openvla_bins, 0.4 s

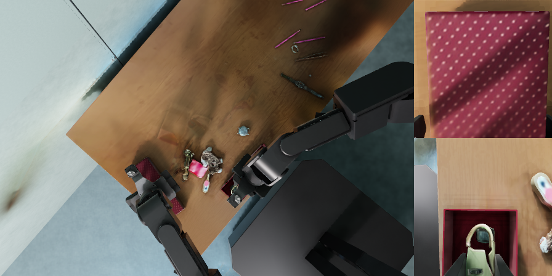R 91 129 914, -32 42 85, -72 -69 7, 21. L -154 137 956, -19 -19 96, 81 -58 5, 86. Camera 981, 0 -9 -100

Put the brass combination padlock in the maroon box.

125 130 145 128 127 128 35 128 128 128 128 128 128 222
